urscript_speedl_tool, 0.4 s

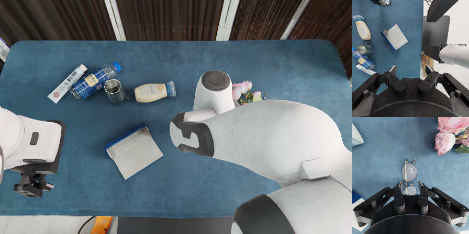R 99 834 317, 1 100 0, 97 -1 -23, 47. L -278 561 123, 2 100 -1, -1 -1 -100, 85. Camera 864, 0 92 40, 100 0 0

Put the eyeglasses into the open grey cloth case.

speedl(in_tool([-0.002, 0.000, -0.001, 0.00, 0.00, 0.00]), a=5) # right
rq_move(113) # right
speedl(in_tool([0.000, 0.000, 0.000, 0.00, 0.00, 0.00]), a=5) # left
rq_move(0) # left
